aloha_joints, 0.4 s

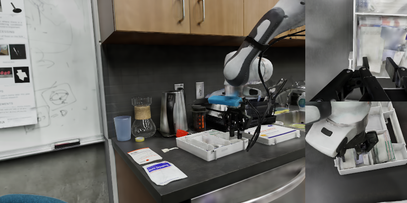R joints 36 0 -34 -141 0 142 86, 480 22 55, 0 1 -100, 99 11 1, 34. Camera -125 646 317, 92 -38 -12, -39 -92 -6
[0.633, 0.002, -0.587, -2.461, 0.006, 2.482, 1.507, 0.39]

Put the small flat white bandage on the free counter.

[0.623, -0.040, -0.578, -2.475, -0.039, 2.448, 1.548, 0.38]
